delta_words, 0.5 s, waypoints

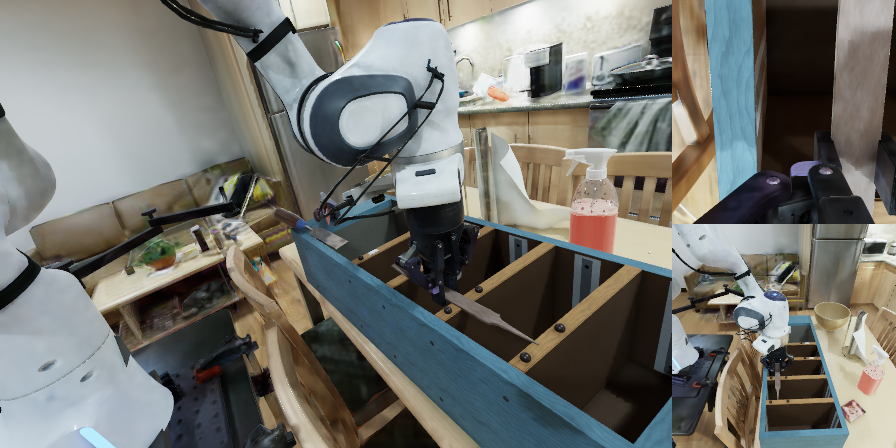R 87 309 397, 1 100 1, 87 -1 49, 22. Camera 483, -9 39 92, 97 24 0

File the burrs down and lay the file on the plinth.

R right 1 near 2 close 22
